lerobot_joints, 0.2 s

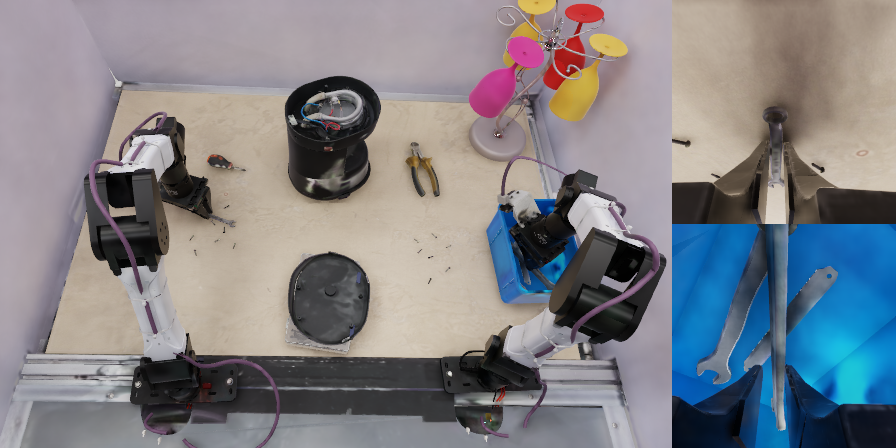R joints -27 92 57 -51 -7 -61, 231 -433 42, 12 8 -99, 56 -83 0, 18. L joints 5 121 87 -56 1 -65, 382 303 13, 1 -1 -100, 93 -36 1, 9. Camera -146 61 956, 46 -6 -88, -4 -100 5
{"right_j1.pos": -27.3, "right_j2.pos": 91.9, "right_j3.pos": 56.6, "right_j4.pos": -50.8, "right_j5.pos": -7.3, "right_j6.pos": -61.0, "right_grip.pos": 20, "left_j1.pos": 5.4, "left_j2.pos": 121.5, "left_j3.pos": 87.4, "left_j4.pos": -56.1, "left_j5.pos": 1.1, "left_j6.pos": -65.0, "left_grip.pos": 10}

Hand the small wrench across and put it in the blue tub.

{"right_j1.pos": -27.6, "right_j2.pos": 90.6, "right_j3.pos": 59.8, "right_j4.pos": -55.3, "right_j5.pos": -7.3, "right_j6.pos": -60.8, "right_grip.pos": 20, "left_j1.pos": 5.2, "left_j2.pos": 121.8, "left_j3.pos": 88.9, "left_j4.pos": -58.2, "left_j5.pos": 0.5, "left_j6.pos": -65.1, "left_grip.pos": 0}
